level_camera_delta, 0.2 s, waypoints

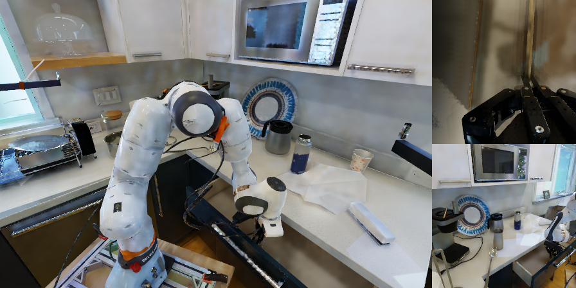R 180 779 555, -7 100 6, 63 0 77, 6. Camera 626, 0 47 88, 100 0 0

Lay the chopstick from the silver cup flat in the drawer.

R500498501500499500494
